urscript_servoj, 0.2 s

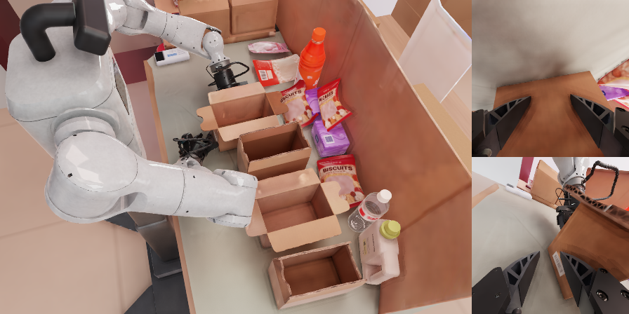R joints -35 -82 -52 -90 41 -10 -56, 244 162 43, 47 82 -33, 84 -30 45, 38. L joints -117 34 146 -66 159 28 55, 378 230 52, 12 -77 -63, 98 0 19, 82. Camera 159 -496 993, 15 49 -86, 96 -28 0
servoj([-0.6037, -1.4266, -0.9080, -1.5685, 0.7075, -0.1742, -0.9752]) # right
rq_move(147) # right
servoj([-2.0411, 0.5924, 2.5464, -1.1528, 2.7740, 0.4945, 0.9626]) # left
rq_move(21) # left

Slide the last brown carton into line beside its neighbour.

servoj([-0.5929, -1.4262, -0.8992, -1.5532, 0.7189, -0.1851, -0.9565]) # right
rq_move(145) # right
